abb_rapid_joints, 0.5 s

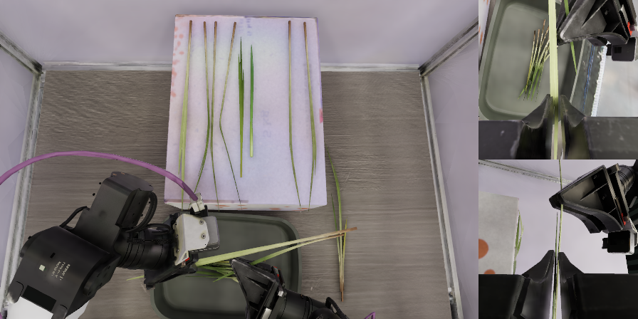R joints 48 68 21 54 -20 -105, 229 -8 271, 36 92 13, -33 -1 95, 5. L joints -26 99 112 -87 47 37, 236 65 286, -16 -73 -66, -90 -17 40, 6. Camera 298 -5 851, 21 -2 -98, -1 -100 2
T_ROB_R: MoveAbsJ [47.6,67.6,21.2,54.3,-20.3,-105.2], vmax, fine, tool0;
T_ROB_R: g_MoveTo 5.0;
T_ROB_L: MoveAbsJ [-26.5,99.2,111.7,-86.6,46.6,36.5], vmax, fine, tool0;
T_ROB_L: g_MoveTo 5.8;

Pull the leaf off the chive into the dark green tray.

T_ROB_R: MoveAbsJ [55.9,67.8,13.6,52.9,-10.4,-99.6], vmax, fine, tool0;
T_ROB_R: g_MoveTo 1.6;
T_ROB_L: MoveAbsJ [-27.2,98.8,111.4,-82.3,46.7,31.6], vmax, fine, tool0;
T_ROB_L: g_MoveTo 2.4;
